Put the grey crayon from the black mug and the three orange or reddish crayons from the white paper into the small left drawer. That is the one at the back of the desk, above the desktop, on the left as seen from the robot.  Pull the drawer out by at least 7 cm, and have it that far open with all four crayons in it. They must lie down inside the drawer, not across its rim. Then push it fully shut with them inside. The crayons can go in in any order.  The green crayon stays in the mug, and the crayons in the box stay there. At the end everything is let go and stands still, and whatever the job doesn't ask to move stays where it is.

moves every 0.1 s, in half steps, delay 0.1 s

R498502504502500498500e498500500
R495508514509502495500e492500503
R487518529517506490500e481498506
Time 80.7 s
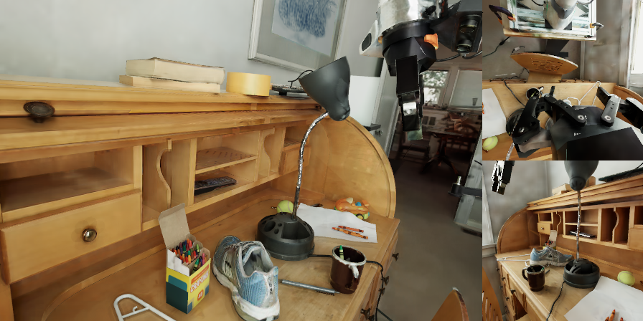C515 R569517359509593465442477422085e646435299

R475530548530510483500e467498509
R463540567541512476500e452498513
R448546579551514473500e440498520
R430548591559514476500e429500525
R410544597564514480500e421502528
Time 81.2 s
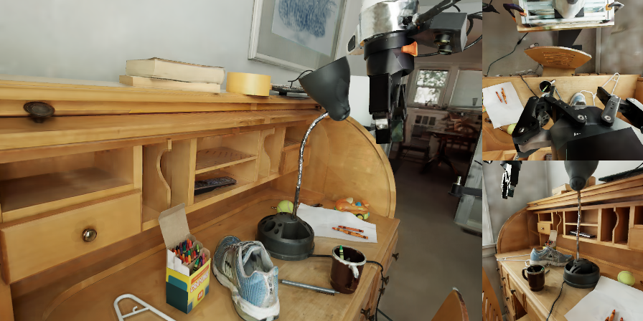C515 R563522368516598485436499423085e641434300

R386540595568512487500e414506532
R361536586569508497500e410510535
R334536572568502507500e408514539
R312536549563498516500e407518543
R295538522554492528500e409522545
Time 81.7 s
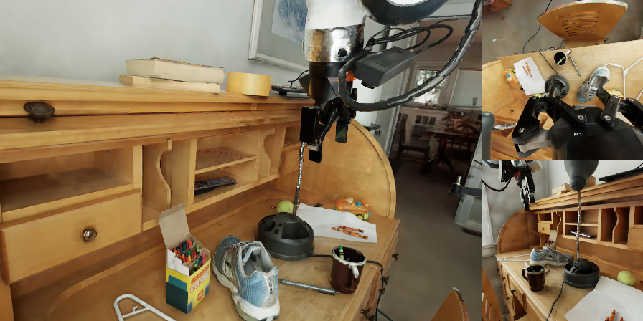C515 R540530381519594527433532433085e628435304

R282538490545488537500e411526547
R275540457534484544500e415528548
R278540425523480547500e421530546
R287538398513478550500e427532547
R303534382501476550500e433532546
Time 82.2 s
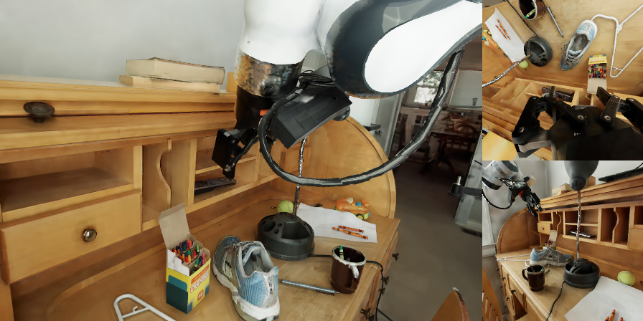C515 R501538372491585551432533435085e614439310

R324528372493476548500e439532544
R348522370488478543500e447532543
R374514377484480539500e454530540
R396510391483482532500e462526536
R420504416485486527500e469522531
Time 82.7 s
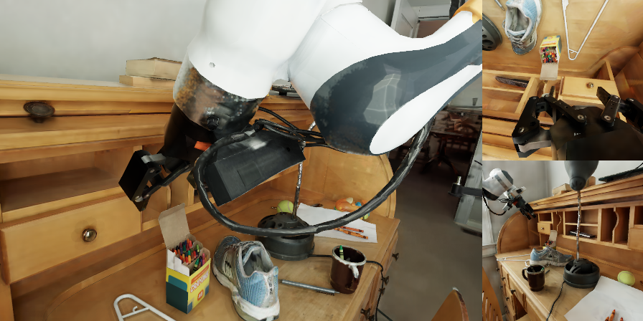C515 R472543343459581542438509422085e605443315

R441502446488490519500e475518526
R460500476493496511500e482514520
R473498493495498508500
R480496502
R482496502
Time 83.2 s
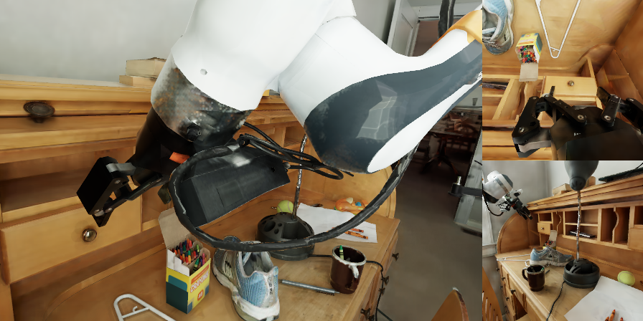C515 R467544336452580537440501420085e603445317

R484496502
R484496502
R486498503
R490500501
R494502499
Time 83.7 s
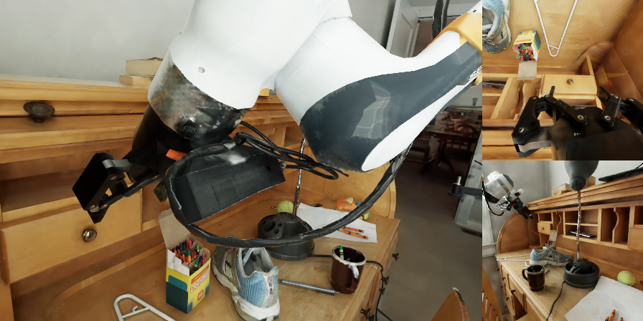C515 R465543336451579537440500420085e602445318

hold
hold
hold
hold
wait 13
R489512511502500500462
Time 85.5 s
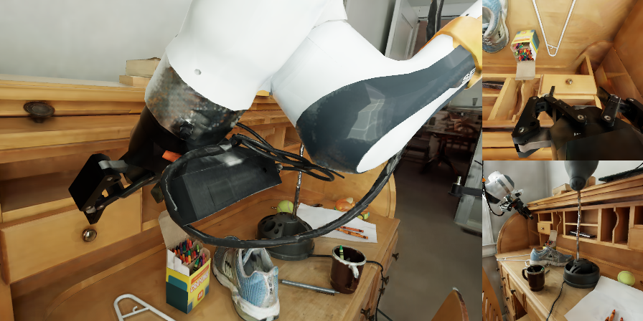C515 R464543336450579536440499420085e601446319

R476528520502500500462
R450554537502500500464
R425580551500500500473
R406596557500500500482
R398604556498502500490
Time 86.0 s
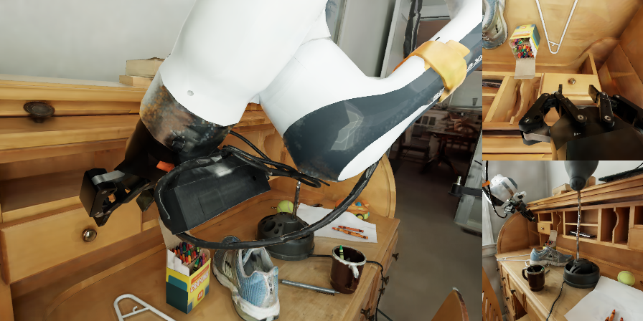C515 R461548341449578538441501419052e598450322

R411592545
R424574533
R443552522
R456534518
R469522513
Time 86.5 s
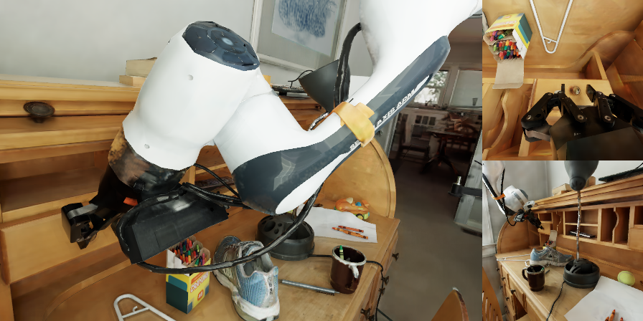C515 R450561348449578536441499420047e587462330

R477514510
R483512508
R487510507
R489512507
R489512507
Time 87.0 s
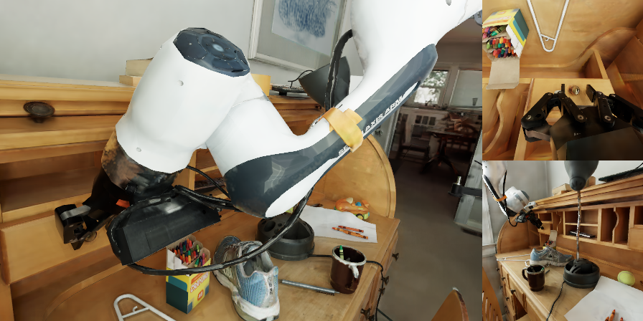C515 R448562349449578536440498420047e585464331

R489512505504500498460
R492510503502500498460
R496506502502500500460
R498500502500500500464
R500498502500500500473
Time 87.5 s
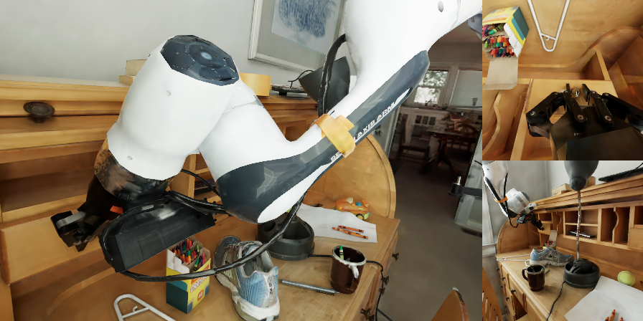C515 R446564349450578538440500420025e583465330

R502496500500500500478
R502496500500500500478
R502496500500500500478
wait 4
R513496491
R524496482
R550496465
R574496447
R598496429
R613496417
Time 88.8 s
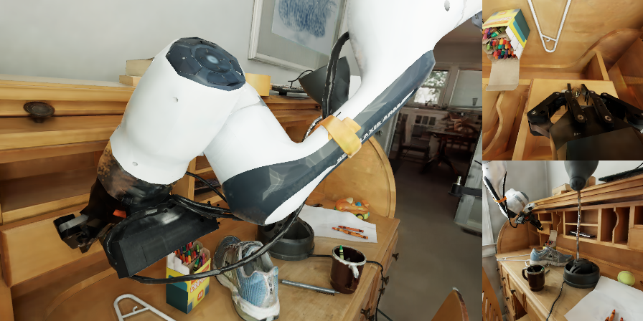C515 R450564347450577539440501420022e585463329

R606496422
R596496429
R578496442
R565496452494496499490
R556496459494496501490
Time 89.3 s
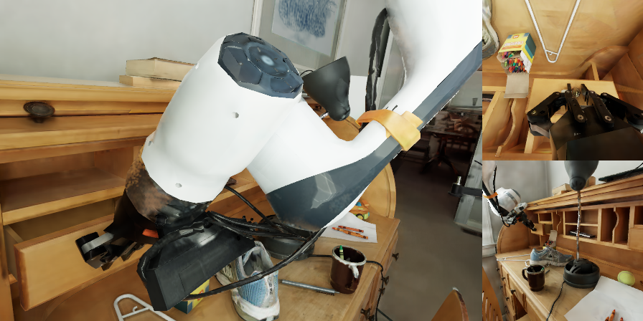C515 R460564339450577540439502421022e590456324

R550496465494496501490
R543496468
R537496474
R532496477
R530496479
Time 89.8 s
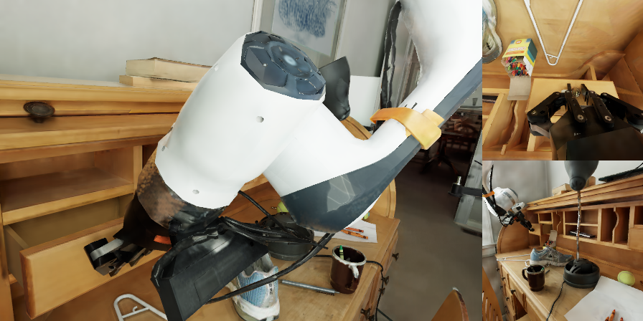C515 R463564337450577540439502421022e592454323

R530496479
R530496479
R526496481
R520496486
R511496493
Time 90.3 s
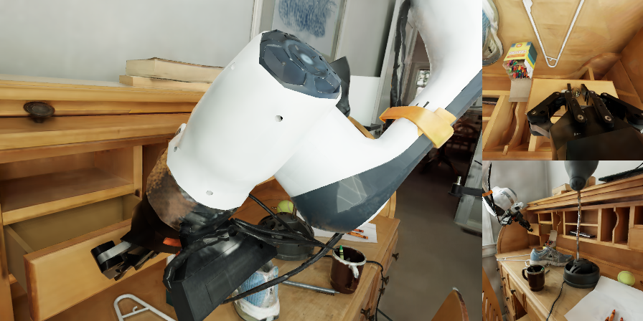C515 R466564334450578538440501420022e593452322

R504496498
R498496504
R495496506
R493496505
R493496505
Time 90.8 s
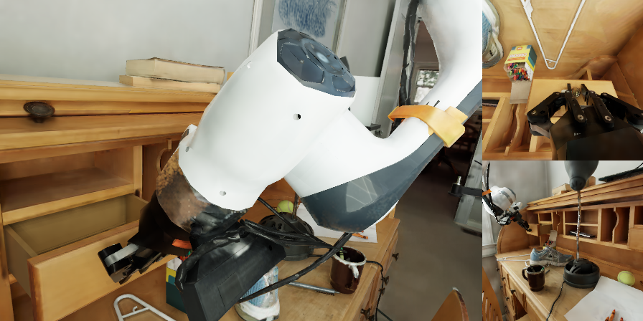C515 R468564333449578537441499419022e595451321

R493496505502502500520
R493496505502502500520
R493496505502502500520
R496500504502502500514
R500510500500502498506
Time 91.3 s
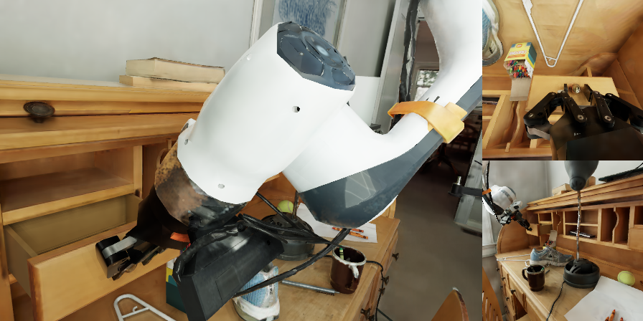C515 R467562334449577537441499420039e595451321

R502516498
R504516500
R504516500
R502514500
R502510500
R500504500
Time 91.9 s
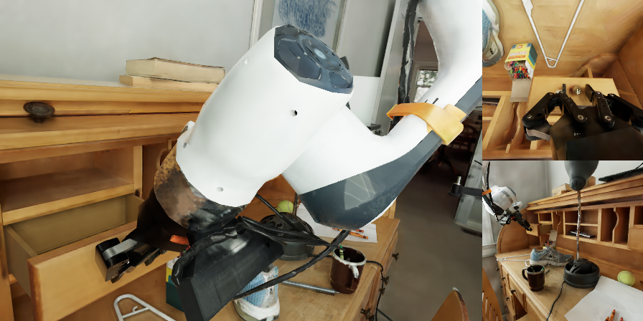C515 R467563334449578537440500420042e595451321

hold
R509482491498500498500
R522466482496500496500
R545446476493502491500
R571430475489504487500
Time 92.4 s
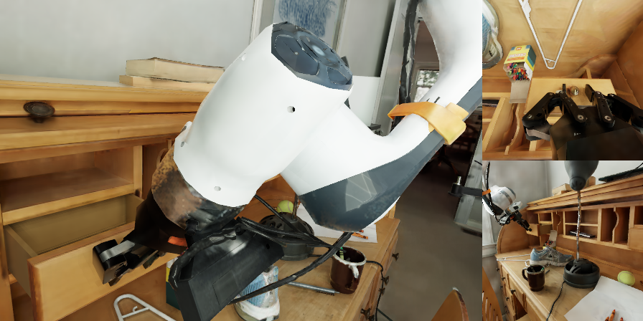C515 R467562332450579536440498420042e596450321

R608444509481518488500
R634462544475534491500
R661484577467548493500
R674496592458554496500
R671498594456556500500
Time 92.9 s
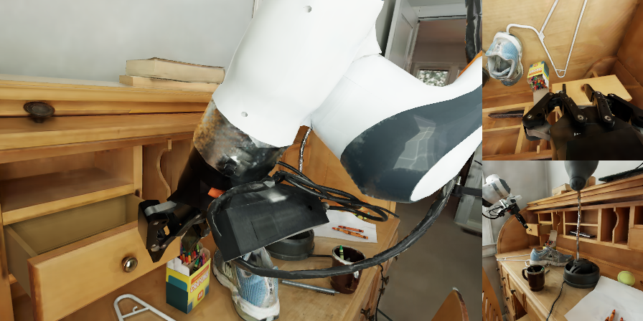C515 R483556336462588529425490435042e607443316

R630492569470542503500
R624490567474542503500
R592488543483530504500
R609488559476538504500
R629490577470548503500
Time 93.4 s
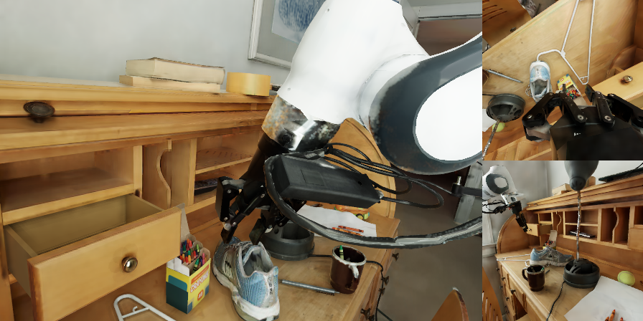C515 R505558349471594517410479462042e618438308

R653494600462558500500
R666494611460562500500
R662500609460562498473
R655506602462562498473
R639514592464558496476
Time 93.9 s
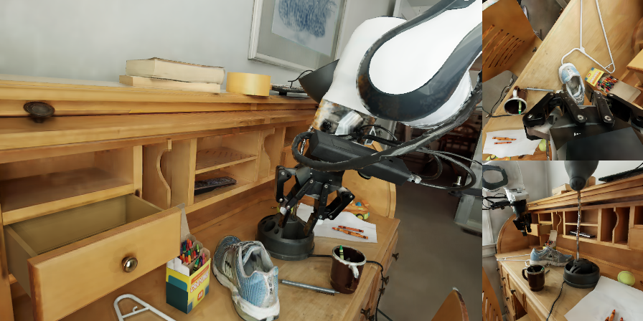C515 R531560366477597502403477503036e624436304

R628522583466554497485
R617532578470552495493
R607542579471552493500
R597550578473550491500
R590554581473548489500
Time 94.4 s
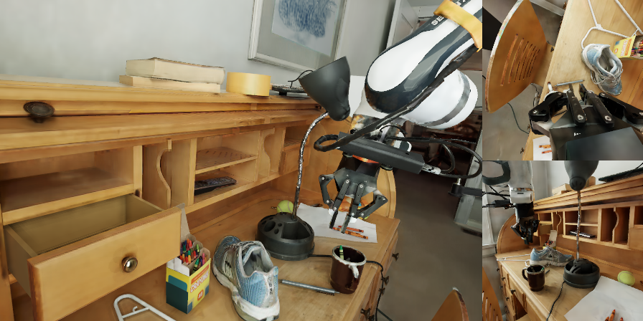C515 R556567381482598489408487538016e626436310

R575548578477540490500
R563540573481534490500
R543526557486524495500
R526514543490518495500
R513502529494512497500
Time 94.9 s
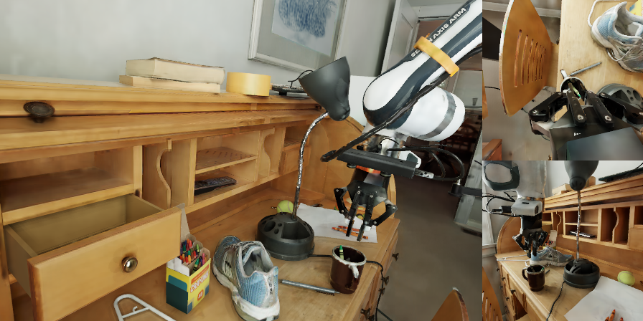C515 R569576391485597480418498557016e625439322

R508494521498508498500
R506492517500506500500
R508490517
R509490515
R509490515
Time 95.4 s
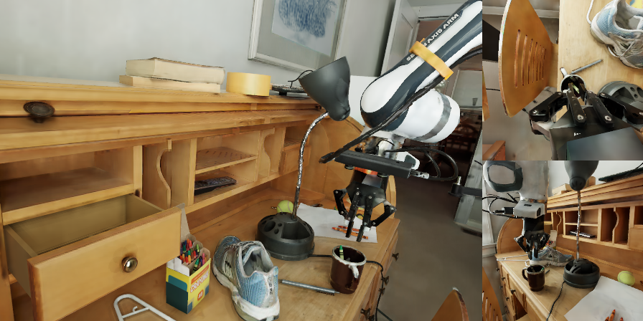C515 R569577392485597479419500559016e625440324

R507492513
R505494509
R502496504
hold
hold
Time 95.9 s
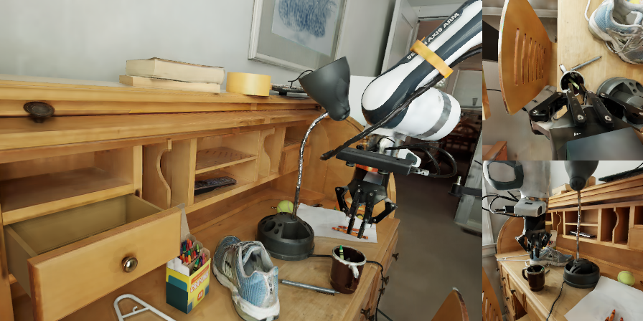C515 R571576394484597480420500561016e625440324

R498498498
hold
hold
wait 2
R496518496500504500500
R493536491500506500500
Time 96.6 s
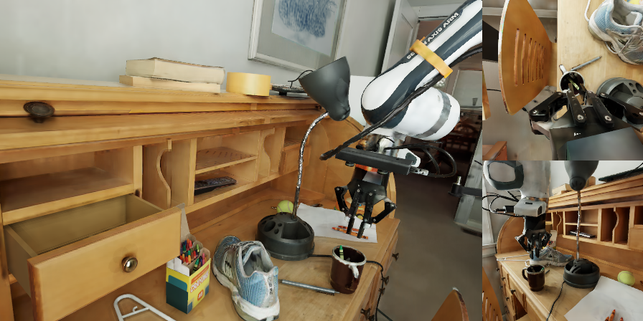C515 R570576394484597480420500561016e625440325

R491556489500510500500
R487576487500512500500
R487580489502510502500
R485578490502508502500
R485570492504506504500
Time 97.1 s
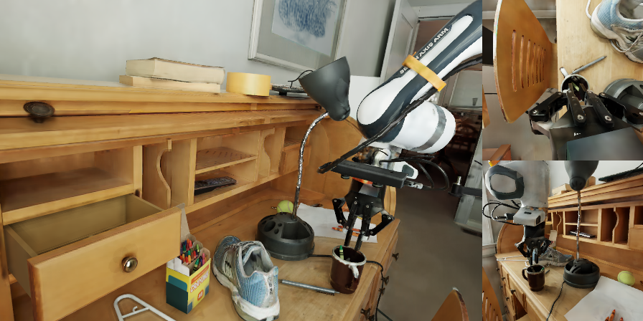C515 R569584392485597478423502563016e623442329

R484562494504504504500
R484550494504504504500
R486542495504502504500
R486528497506502505500
R488520499506502505500
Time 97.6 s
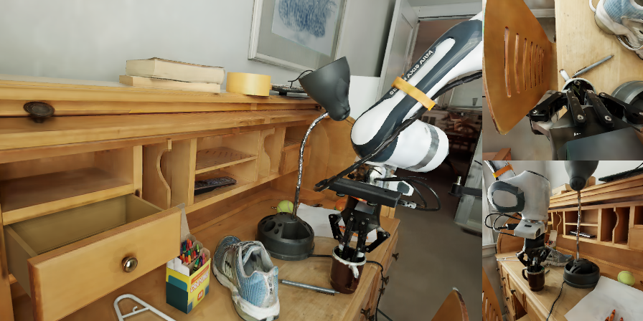C515 R569592390485596478424503564016e621445334

R490514501506502505500
R490512501504502504500
R490512499504502504500
R490512499504502504500
R494510499504502504484
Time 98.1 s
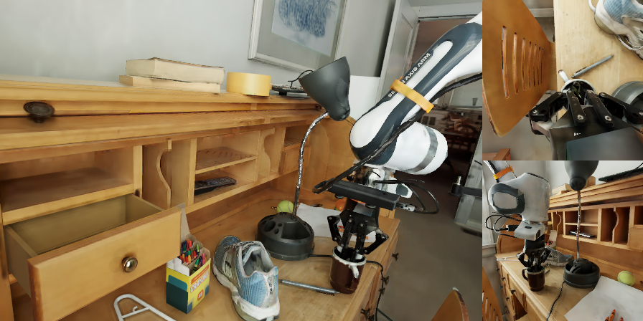C515 R568593390485597479424502565016e620445335

R498508500504500502484
R502504498502500502487
R509504495500500500492
R511506493498500500493
R511506493498498500494
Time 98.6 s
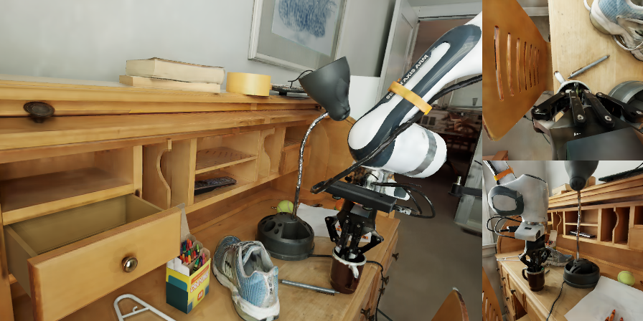C515 R566594391483597481425499566007e620445335

R509504493498498500494
R509504493
R509504493
R509504493
R507504493
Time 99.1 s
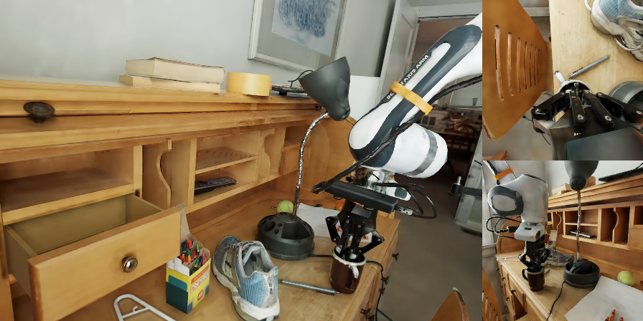C515 R566594391483597481424499565006e620445335

R509490495
R511478495
R510454497
R510432497
R508398499
R508370501
R506362501
R508366501
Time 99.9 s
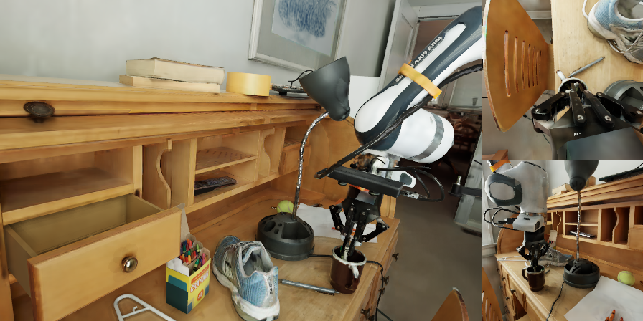C515 R567584391482596480424499565006e623442329

R506390499
R508416499
R508444501499502494494
R508464501499502494494
R508476501497502494494
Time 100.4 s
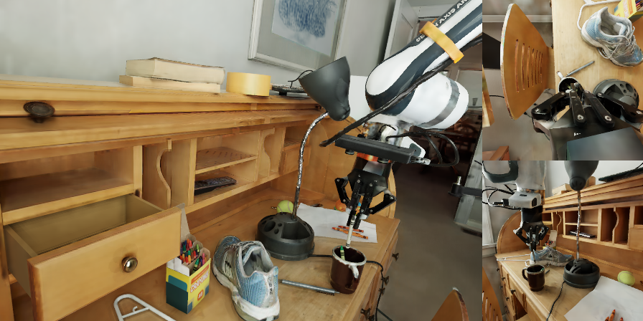C515 R567569391481596481424497565006e627438318

R508480501497502494494
R508480503497502494494
R508480503499502494494
R506480505
R501482506
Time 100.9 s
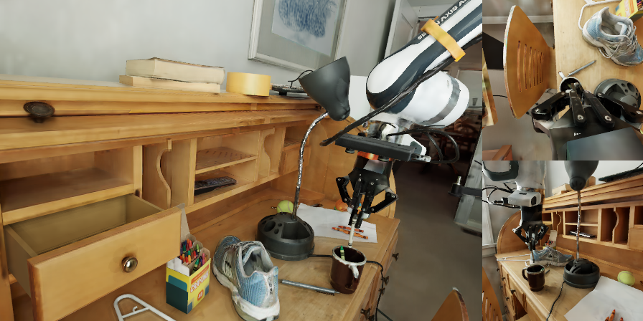C515 R568568391482596480424499565006e627437317

R502488504
R500496504
hold
R498504500
R498504498
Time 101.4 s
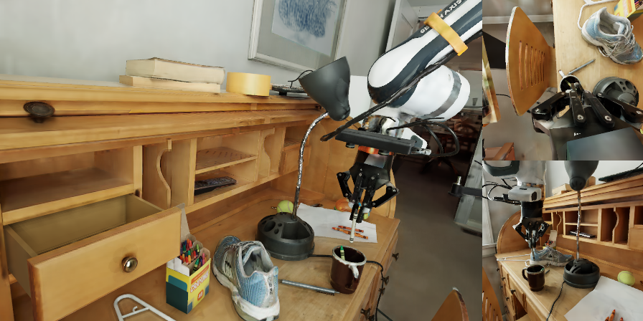C515 R568566391483597481425500566006e627437316

R498504498
R498504498
R498504500
R498504500
R498504500
R498504500
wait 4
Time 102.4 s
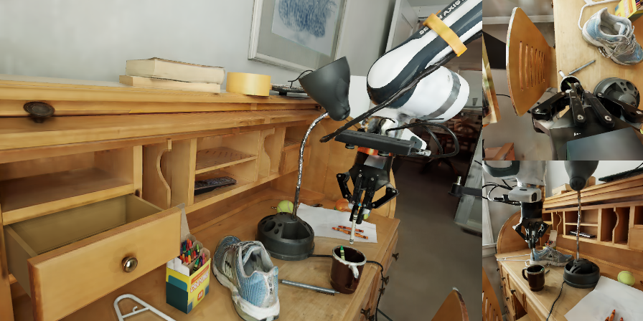C515 R568567391483597480424500565006e627437316

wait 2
R484492494504492502494
R469484485506486503494
R443466468514472505494
R420450454519460508494
R396430435527448511494
R381416424531440513494
R372412417535436514494
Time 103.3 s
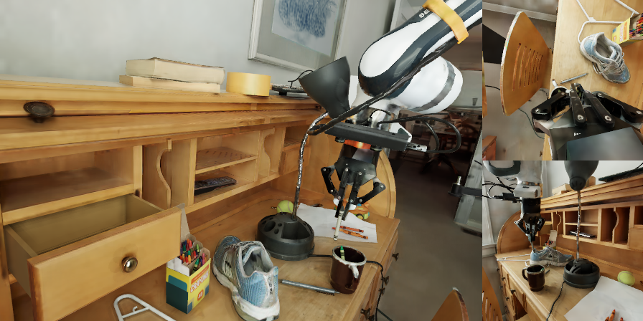C515 R555561384484597484413493548006e626436312

R370414415537434514494
R368422416539434512494
R367430420539434512494
R363440422541434510494
R359448425541436510494
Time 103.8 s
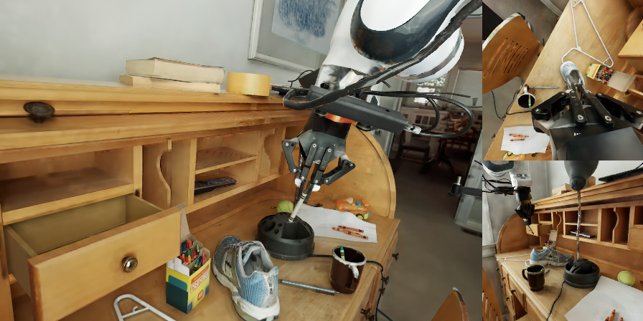C515 R528546367480598497402480506006e627435301

R353456425543438508494
R345464426543438508494
R337472425543440508494
R331480425541444508494
R325482422539444508494
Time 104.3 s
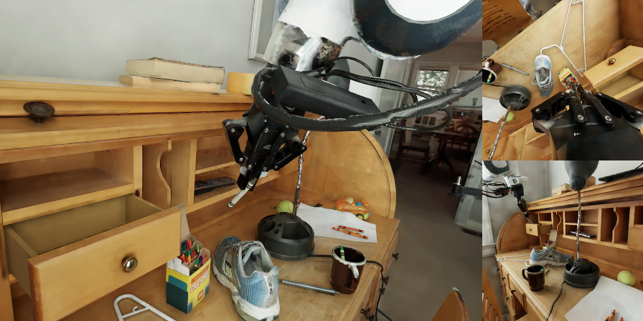C515 R499536350473594519411483457006e621437302

R321482420539444510494
R321482420537446510494
R321482420535446510494
R336498435527454507494
R352514453522462504494
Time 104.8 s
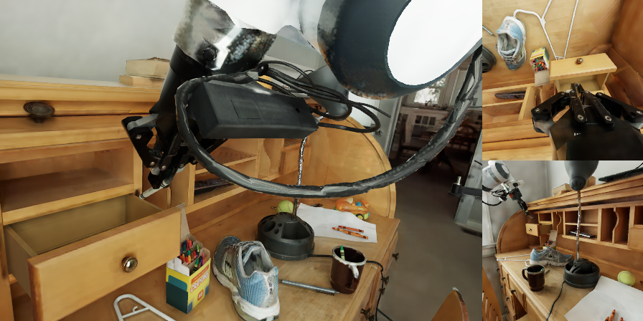C515 R473533337461586532430495429006e609441311

R379540486512476501494
R398560510504486498494
R413574525500494496494
R419578530
R430568521498498498494
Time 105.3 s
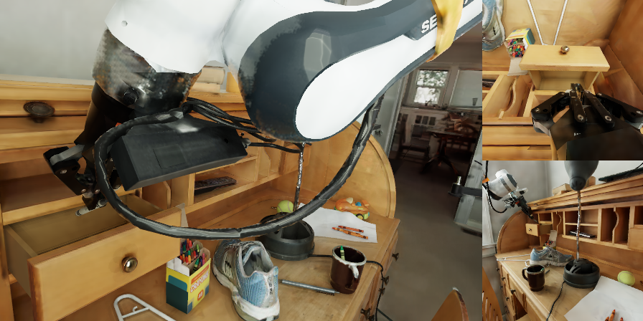C515 R454544337457584533440501420006e593452321

R438558514496498498494
R453544505
R462532502498498498494
R470528499
R474526497498498498494
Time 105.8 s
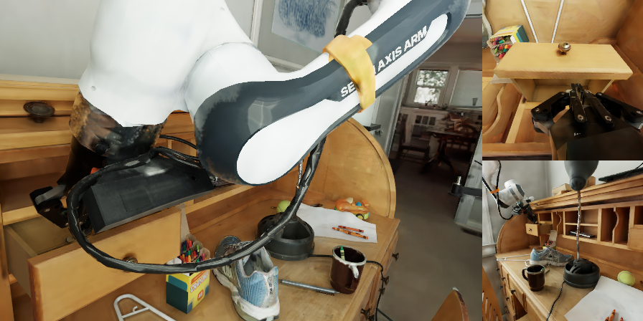C515 R447556340459586531439499421006e585461326

R478520498
R480516496500496498494
R482504496
R484498494
R487498493
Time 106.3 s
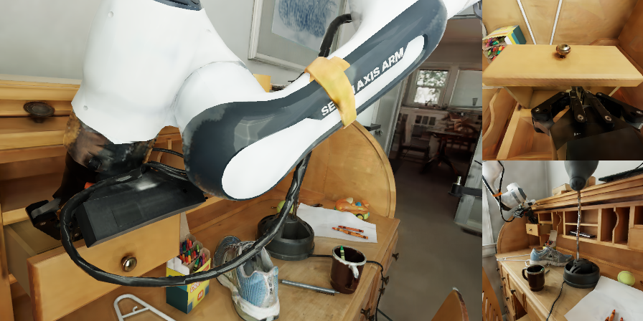C515 R446559341460587530439499421006e582464327

R489498491
R491498491
R491498491
R491498493
R495498493
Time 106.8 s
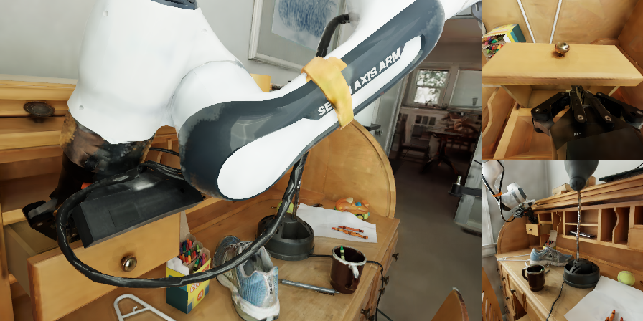C515 R445559340460587530440500420006e582465327

R496498496
hold
hold
hold
hold
R502498500500502500514
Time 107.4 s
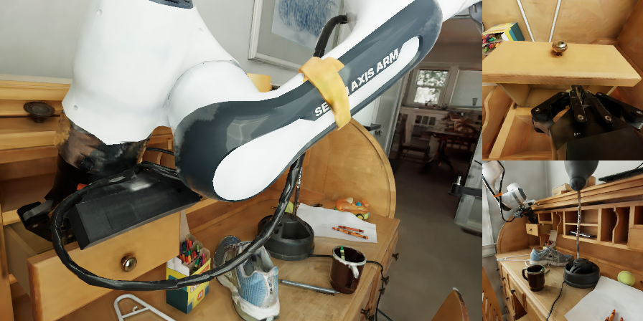C515 R444559340460586530441500419006e581465327

R502498500500502500513
R502498500500502500512
R500498500498502500505
hold
hold
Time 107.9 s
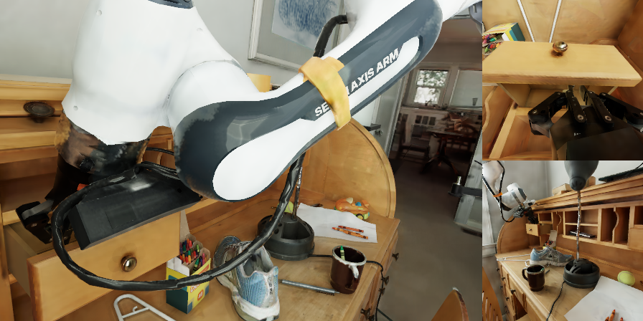C515 R444559340460587530441501420019e581465327

hold
hold
hold
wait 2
R509480493
R517460488500500502500
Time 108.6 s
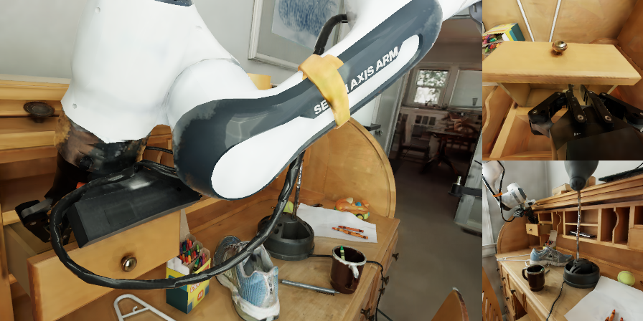C515 R444559339460587530440500420019e582465327

R534434483
R554412481502500498500
R598408486493500485500
R634412489487498473500
R672430511485494466500
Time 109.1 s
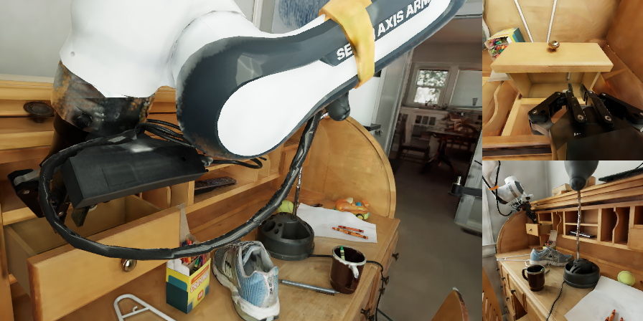C515 R448548335462589526439497421019e587459325

R694450534485492466500
R705482559493492473500
R707506579498492480500
R708524589504492484500
R704528591505492488500
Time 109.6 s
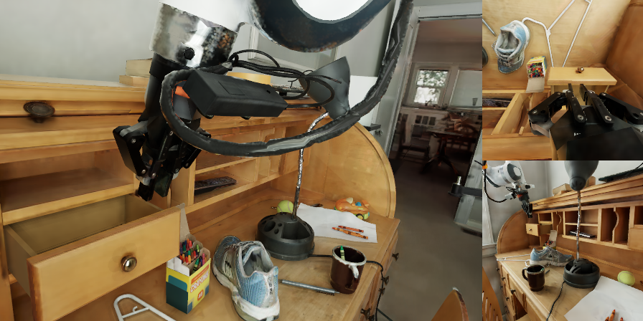C515 R476539342477597512441496419019e606445321

R702528595507492491540
R701526597509494491540
R699522602511494493540
R696520608513496493539
R691520616515498495531
